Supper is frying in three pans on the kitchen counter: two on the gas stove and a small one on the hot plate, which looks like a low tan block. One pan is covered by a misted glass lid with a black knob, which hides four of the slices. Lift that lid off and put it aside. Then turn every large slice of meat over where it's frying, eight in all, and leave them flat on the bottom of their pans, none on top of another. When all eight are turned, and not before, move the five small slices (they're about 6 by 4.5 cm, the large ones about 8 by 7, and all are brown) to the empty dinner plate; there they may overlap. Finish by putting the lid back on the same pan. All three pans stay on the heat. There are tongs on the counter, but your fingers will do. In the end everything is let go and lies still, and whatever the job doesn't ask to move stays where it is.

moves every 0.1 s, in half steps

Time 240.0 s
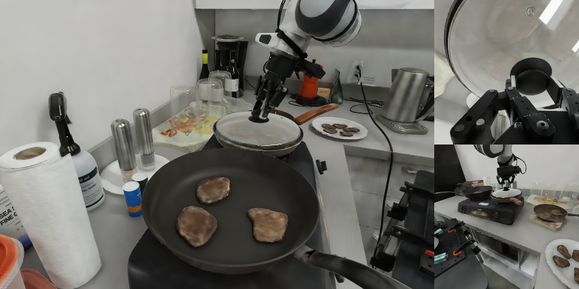C529 R528571416467594491527500404046e635452366

R498504500
R498500500500500500540
R498500500500500500540
R498498500500500500540
R503502496500500498535
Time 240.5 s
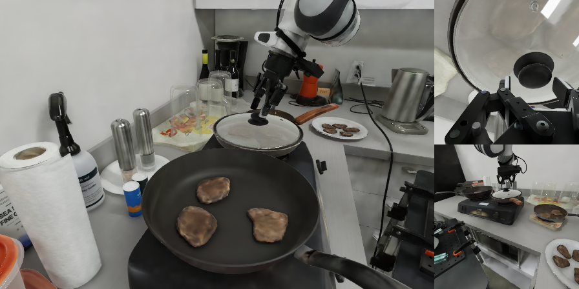C529 R527570416466594492527501404065e635453367

R507508493498500498527
R510510491498500498518
R511510494498498498509
R511510494
R509508495
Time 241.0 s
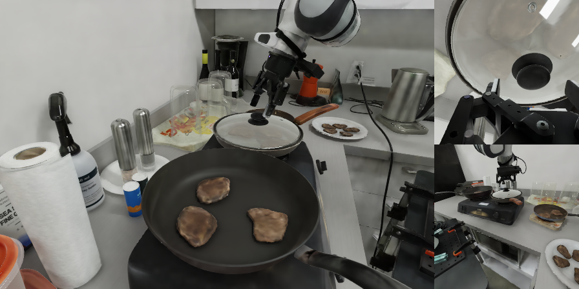C529 R527571416467594491527501404088e635453367

R507504497
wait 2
R502492500
R502484500
R502464500
R502442502
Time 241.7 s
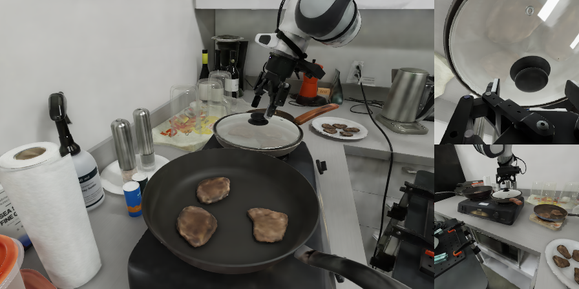C529 R528570416467594491527500404088e635452366

R498412500
R496388497
R497384495
R499388494
R501412492
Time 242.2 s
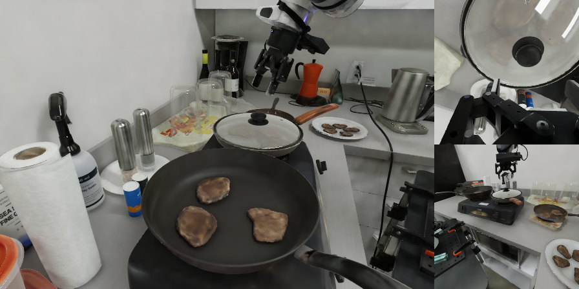C529 R528554416468594491527500404088e636448356

R501432492
R499458492
R497474493
R497484493
R495488495
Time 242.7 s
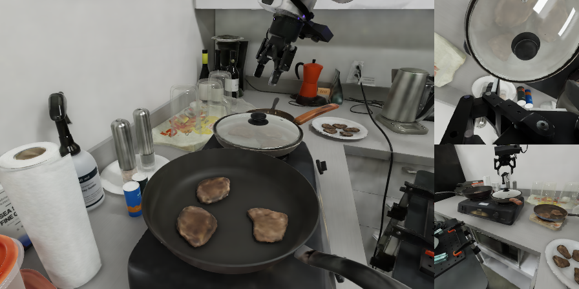C529 R529549416469595492527501404088e635447351

R495488495
R495488495
R495488495
R496490497
R498492498
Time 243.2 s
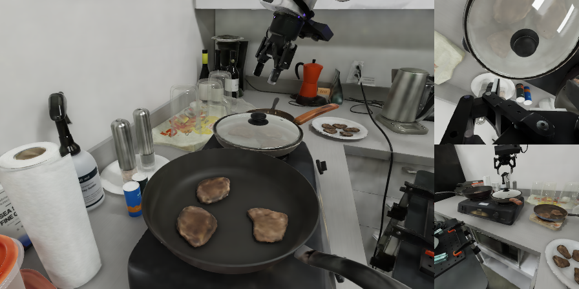C529 R528548416467594491527500404088e635447350

hold
hold
hold
hold
hold
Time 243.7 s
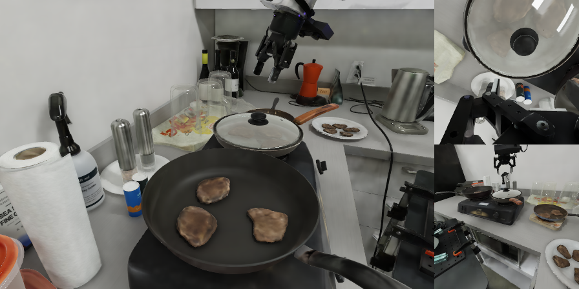C529 R528547415467594491527500404088e635446350

hold
hold
hold
hold
hold
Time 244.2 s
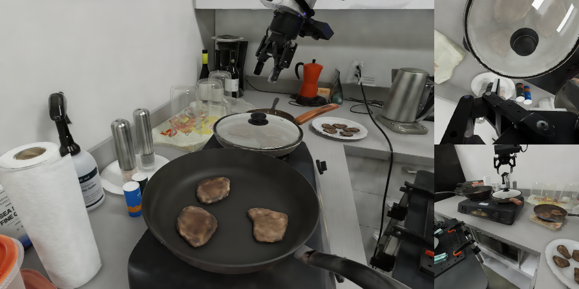C529 R528547415467594491527500404088e635446350

hold
hold
hold
hold
hold
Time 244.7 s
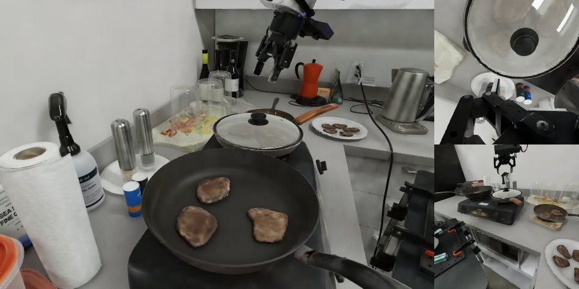C529 R528547415467594491527500404088e635446350

done
